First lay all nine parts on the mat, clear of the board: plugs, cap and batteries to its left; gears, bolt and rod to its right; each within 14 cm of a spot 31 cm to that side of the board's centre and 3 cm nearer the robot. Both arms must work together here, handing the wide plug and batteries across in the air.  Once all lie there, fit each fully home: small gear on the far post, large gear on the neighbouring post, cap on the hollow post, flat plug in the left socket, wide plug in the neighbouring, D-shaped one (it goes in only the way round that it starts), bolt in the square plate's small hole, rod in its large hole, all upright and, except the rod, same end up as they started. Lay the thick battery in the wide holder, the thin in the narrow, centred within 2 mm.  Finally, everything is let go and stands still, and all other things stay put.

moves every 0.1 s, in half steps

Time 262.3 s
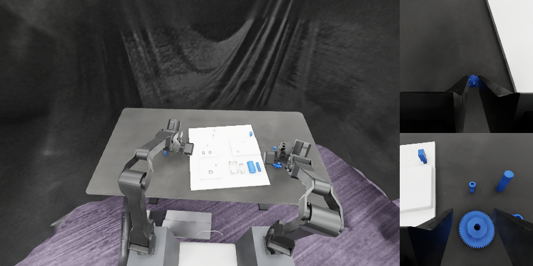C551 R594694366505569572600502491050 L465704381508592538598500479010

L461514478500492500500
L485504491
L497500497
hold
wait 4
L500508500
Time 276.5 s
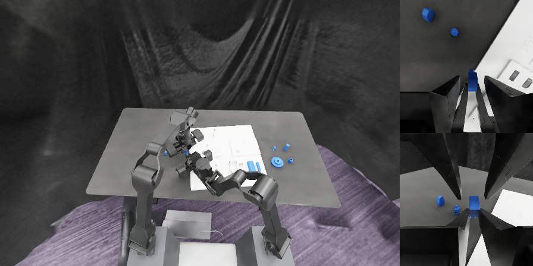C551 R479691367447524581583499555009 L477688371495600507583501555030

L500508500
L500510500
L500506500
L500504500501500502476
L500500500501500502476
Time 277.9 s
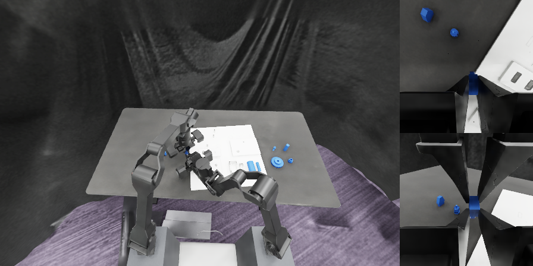C551 R479691367447524581583499555013 L477689371494600507583501555009

R500500500500500500523
R500500500500500500514
hold
hold
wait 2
L498496501
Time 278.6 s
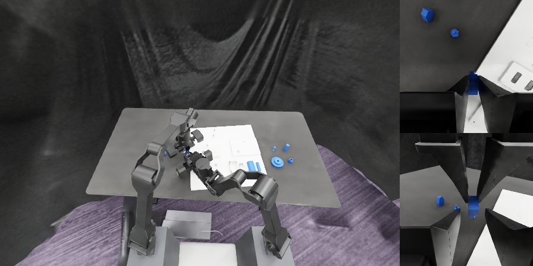C551 R479691367447524581583499555031 L477689371494600507583501555009

L498490501
L498488501
L498488501
L499490503
L499490503
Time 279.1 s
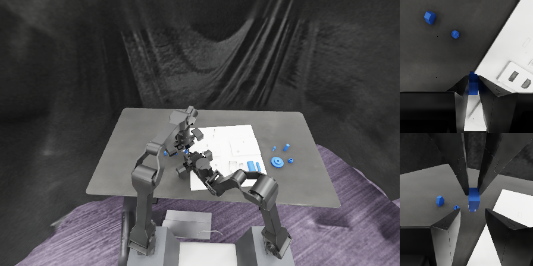C551 R479691367447524581583499555031 L476686371494600507583501555009

L498494501
L498494501
L498494501
L498492501
L501490502
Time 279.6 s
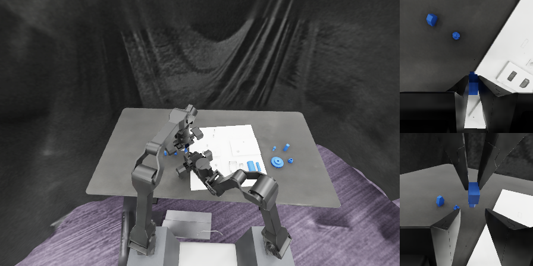C551 R479691367447524581583499555031 L476685372494600507583501555009

L499490503
L498492501
L498492501
L499490503
L501494502
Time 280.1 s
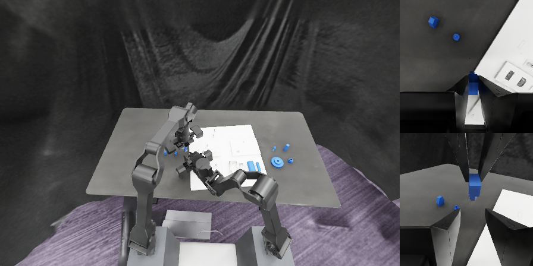C551 R479691367447524581583499555031 L476683372494600507583501555009

hold
hold
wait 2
L494504501
L482508499496506502500
L466518498493512503500
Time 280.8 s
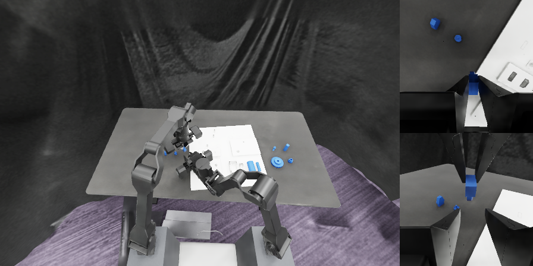C551 R479691367447524581583499555031 L474684372494600506585502553009

L449524495490518502500
L436534490486522502500
L428536487485526500500
L422538483485528500500
L419540477484528499500
